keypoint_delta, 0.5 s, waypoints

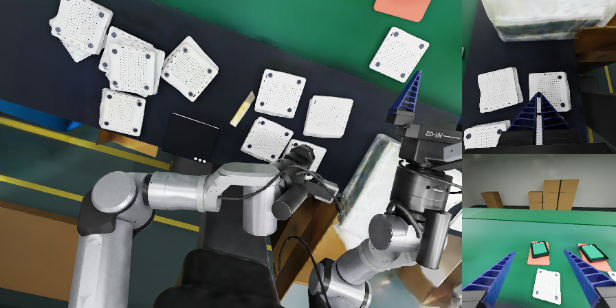R 379 536 -133, 15 27 95, 99 0 -16, 103. L 199 709 -381, 54 82 -19, -32 0 -95, 10. Camera 767, 0 89 -46, 100 0 0

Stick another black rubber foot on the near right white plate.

L532509501503500508498500493
